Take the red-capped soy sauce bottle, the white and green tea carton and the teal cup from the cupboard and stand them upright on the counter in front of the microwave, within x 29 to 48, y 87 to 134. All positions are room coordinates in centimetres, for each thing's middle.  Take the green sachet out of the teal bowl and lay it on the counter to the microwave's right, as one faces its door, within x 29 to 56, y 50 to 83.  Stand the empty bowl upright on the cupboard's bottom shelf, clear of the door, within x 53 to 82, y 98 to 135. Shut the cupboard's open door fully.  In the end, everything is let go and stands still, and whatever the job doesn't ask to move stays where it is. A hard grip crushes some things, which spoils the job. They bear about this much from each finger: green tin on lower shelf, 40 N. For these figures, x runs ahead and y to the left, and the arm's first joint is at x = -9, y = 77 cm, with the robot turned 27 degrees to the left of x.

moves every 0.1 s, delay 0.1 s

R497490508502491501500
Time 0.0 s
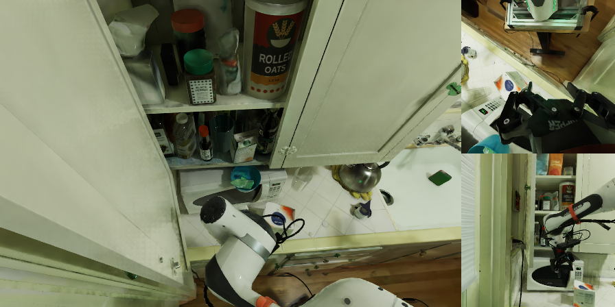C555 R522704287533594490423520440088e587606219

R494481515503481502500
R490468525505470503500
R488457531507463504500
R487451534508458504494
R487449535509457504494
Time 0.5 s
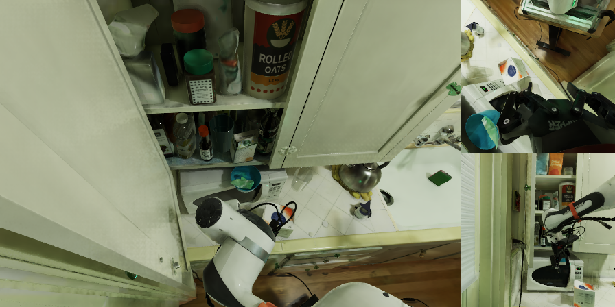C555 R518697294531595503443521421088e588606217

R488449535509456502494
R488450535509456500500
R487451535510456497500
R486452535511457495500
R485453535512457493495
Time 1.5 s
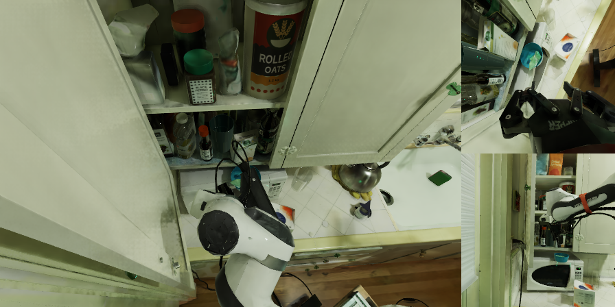C555 R507666318511586550541542419075e594606211

R487460535517462483500
R486461535518463482500
R483463535518465480494
R480465536519466478494
R473467537520468477493
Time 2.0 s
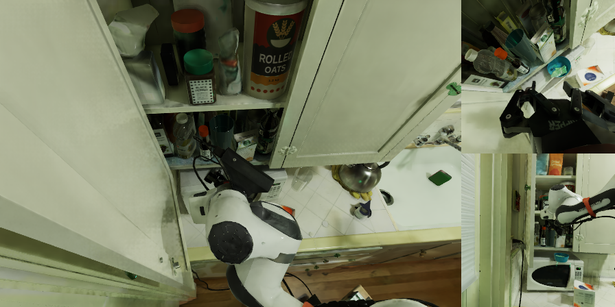C555 R501651333498570572583540463071e595606212

R467469540521469476500
R462470542521470475500
R460470545522472474500
R464472542519476478500
R468475538517479481500
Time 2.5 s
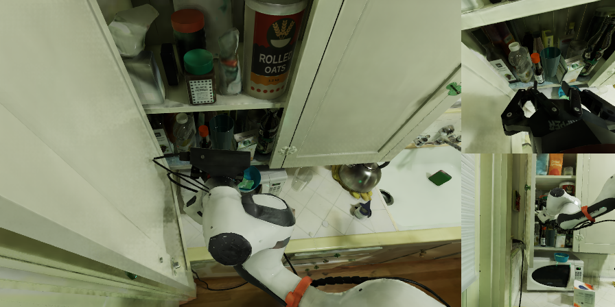C555 R490640345486551585599515507066e592606217

R478481528511486488500
R487486519507492493500
R492490512504496497500
R495491508502498499500
R496492507
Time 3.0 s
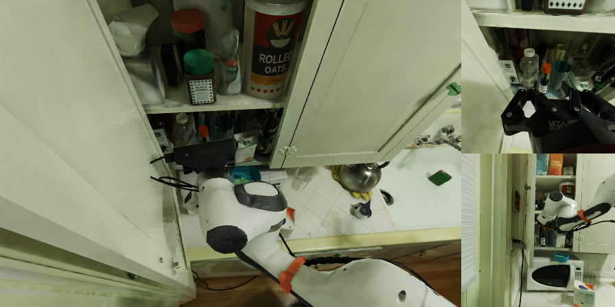C555 R484637351480544588598501521066e588606222

R497493507
R497495506
R498498505
R499499503
hold
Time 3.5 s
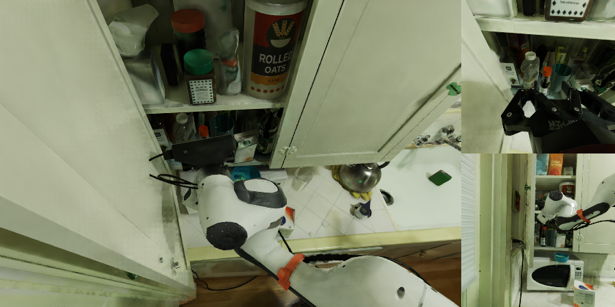C555 R483635353479542588597500523066e587606223

hold
hold
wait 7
R502506506500500500493
R503512514500500500493
R501515523500500500494
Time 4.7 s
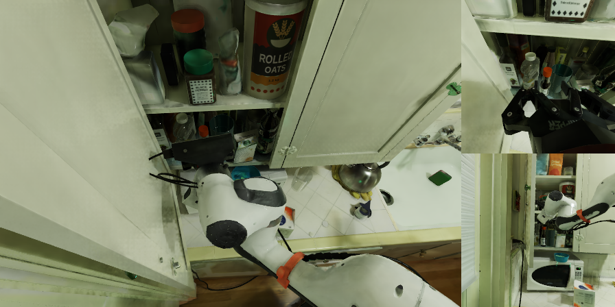C555 R483635353479542588597500523064e587606223

R498516530
R494513534
R491510536
R490508537
R489507537
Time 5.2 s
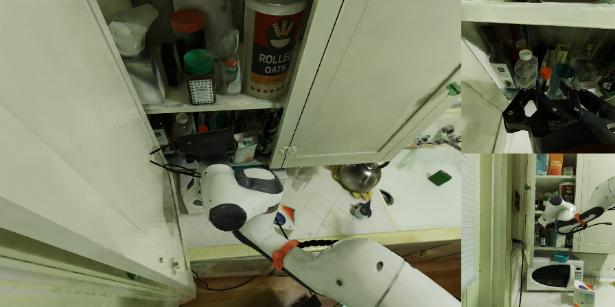C555 R484640361479544587597501522058e584608229

R490505535
R490505533
R491503525
R493501519
R494500512
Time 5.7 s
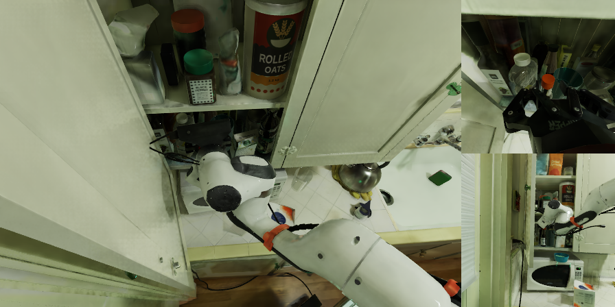C555 R482643372480544588598501522058e579610237

R496498508
R497498506502499499460
R498498505502499499460
R498499504502500499460
R498500504502500499460
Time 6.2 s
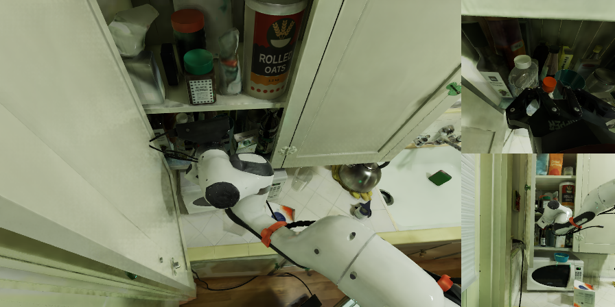C555 R481643374479543588597501523044e578611239

R498501504501500499467
R499501503501500500469
R499501502500500500469
R499501501500500500469
hold
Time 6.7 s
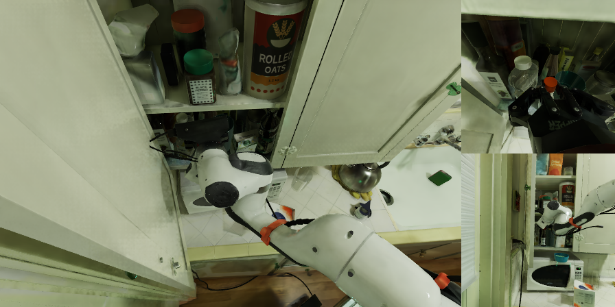C555 R480643375479542588597500523031e578612239

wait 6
R500501499
R500492494
R501483490
R501483490
R503483491
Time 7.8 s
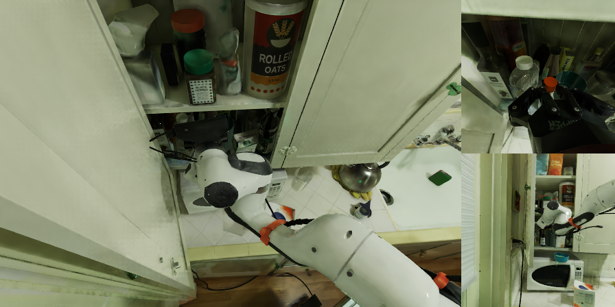C555 R480643375479542588597500523031e577612239

R505484493
R507484494
R507484494
R507484494
R506486495
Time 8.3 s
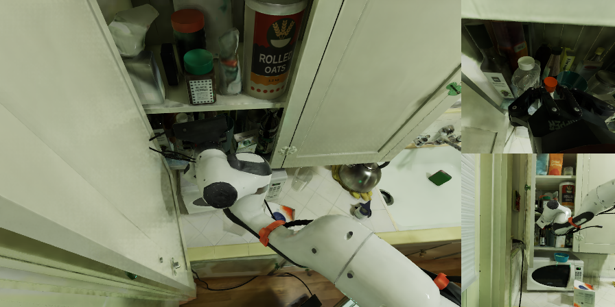C555 R479642374478543588597500524031e577611239

R505490495
R503496497
R501502499
R501505500
R501505500
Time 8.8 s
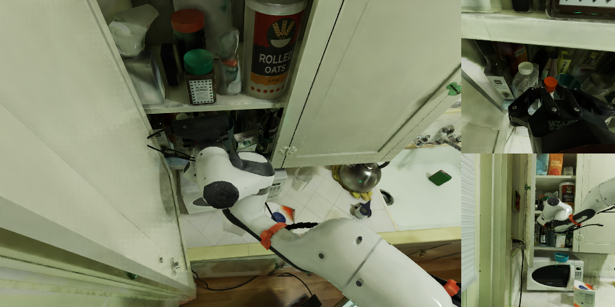C555 R480637373479542588597500523031e579611237

R501504501
R500503501
hold
hold
hold
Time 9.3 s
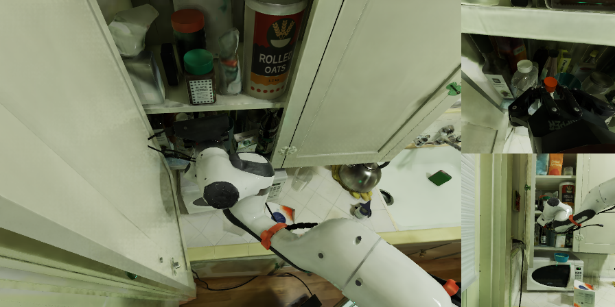C555 R481639373480543588597499523031e579610237

hold
R507499485500501501490
R516498469500502501490
R527497449500504501490
R537494433501506500490
R545494424502507500490
R550495420502508500490
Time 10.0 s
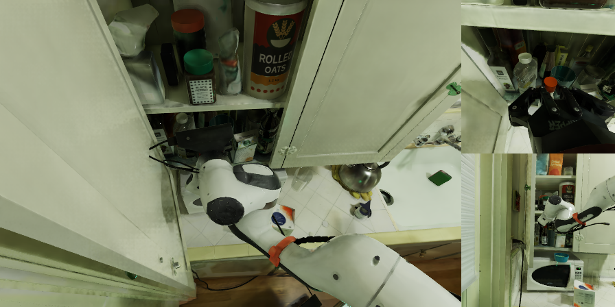C555 R483639364480544588598500522031e583608230

R554505423502508500490
R557514427502508500490
R558531441502508500490
R558544453502508500490
R554556470502507501490
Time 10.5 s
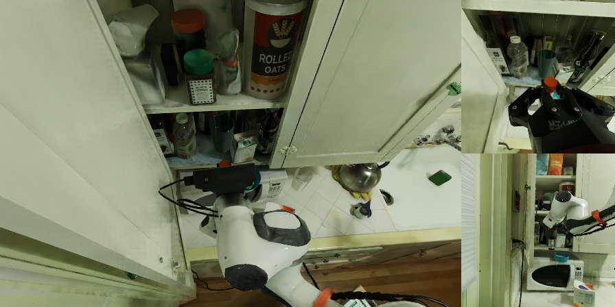C555 R498642338487545589599499514031e598606208

R549562483503507501490
R544564494503506501490
R539564499503505502490
R535563501503504503490
R532562502503503503490
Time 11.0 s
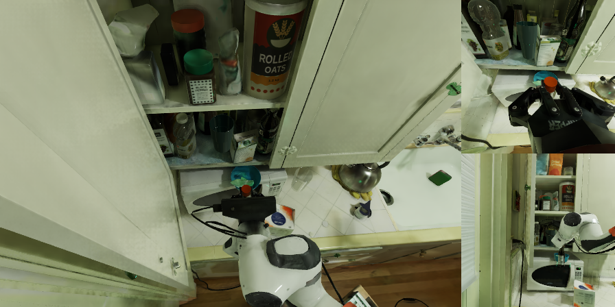C555 R518670331497545589600497505031e602607200

R525564504502502503490
R519567507501502503490
R510569511501501503490
R503571515
R497572519
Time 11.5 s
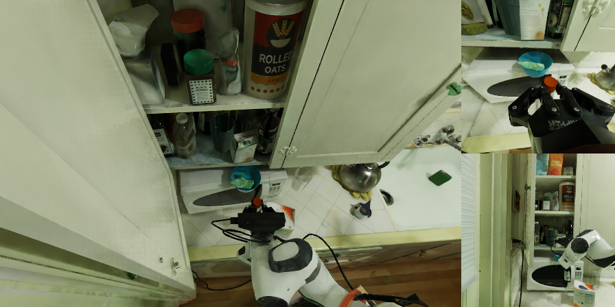C555 R528694331500544590600498501031e598606204

R492573522
R488571523
R485568525502500502490
R484555522502499503490
R484544518502499503490
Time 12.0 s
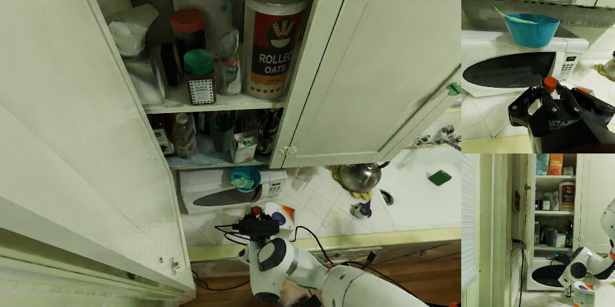C555 R530724335502545589600497499031e586607225

R485526515503498503490
R487512512503498503490
R488501510504498503490
R490501506503498503490
R491501505502498503522
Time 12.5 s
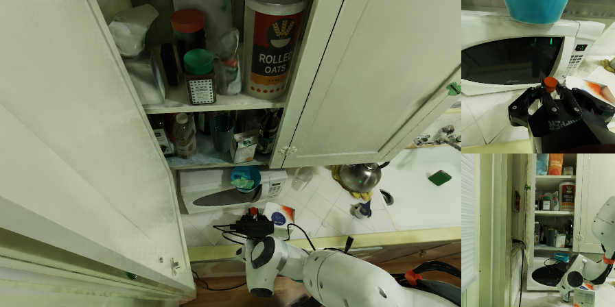C555 R529734338502545589600497499031e580610236

R491501505502498502522
R492501505502498502522
R492501505502498502521
R493502504502498502511
R495503502
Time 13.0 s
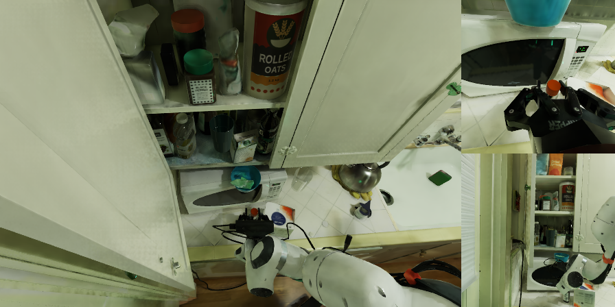C555 R528733339501543590600498500051e580610236

R497503500
R499502499
hold
hold
hold
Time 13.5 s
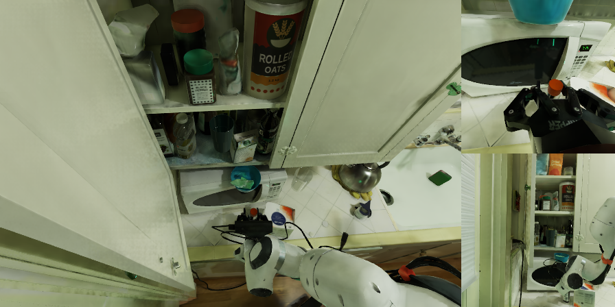C555 R526734339500542591600500501053e579611238

hold
hold
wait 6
R504487489
R508474478
R511455469500500500507
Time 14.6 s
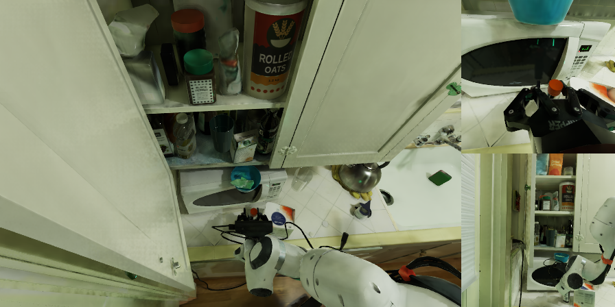C555 R526733339499542591600500501053e580610236

R514439461500500501507
R514425461501499501518
R513417462502498501512
R511415467503498502520
R509415471503498502511
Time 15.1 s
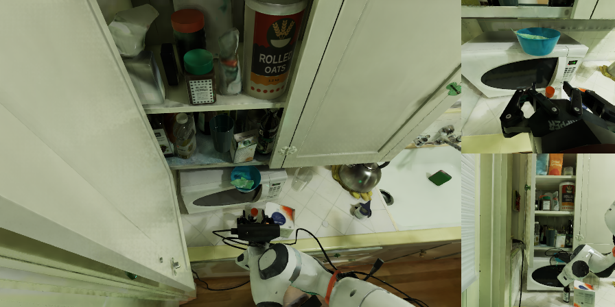C555 R526716331497542591600502503073e589606218

R503418481503497502514
R498421490503497502505
R490428506502497502500
R482434519502497502500
R478448540501497502500
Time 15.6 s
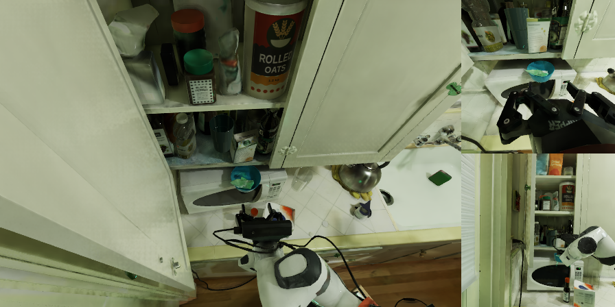C555 R525684326491536593600507507088e603608195

R477462556499497501500
R480483571497498500500
R481498582497499499500
R483507580497499498500
R483511573497498498500
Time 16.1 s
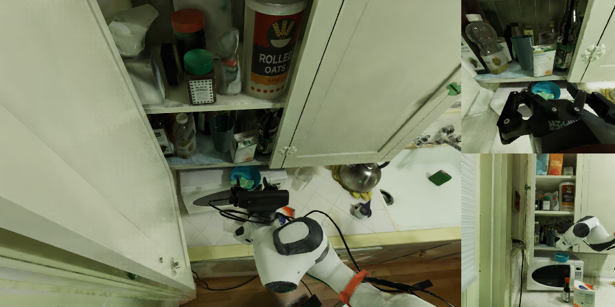C555 R520667342488532594599510509088e600606204

R485509550497498499500
R487506531
R490502516
R493499508
R496498504
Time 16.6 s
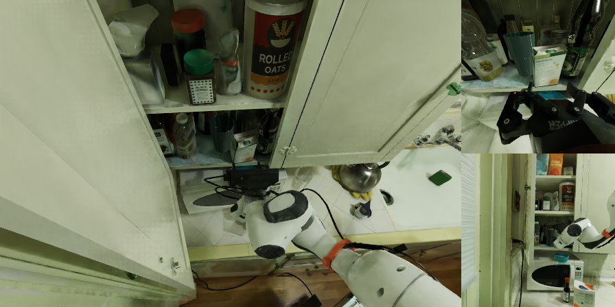C555 R517670359489534593599508509088e592606220

R497499504
R498500504
R498501503
R498502502
R498501501
